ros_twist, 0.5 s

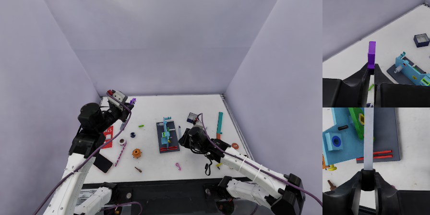R 246 -91 167, 65 31 -69, -8 -88 -47, 20. L 329 170 413, 80 -59 -10, -60 -79 -16, 8. Camera -55 41 878, 62 -2 -79, -4 -100 0

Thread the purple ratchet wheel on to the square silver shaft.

right_twist: {linear: {x: -0.048, y: -0.149, z: -0.160}, angular: {x: -0.65, y: -0.02, z: -0.32}}
right_gripper: {position: 0.007}
left_twist: {linear: {x: -0.096, y: 0.221, z: -0.078}, angular: {x: -0.07, y: 0.29, z: 0.98}}
left_gripper: {position: 0.000}
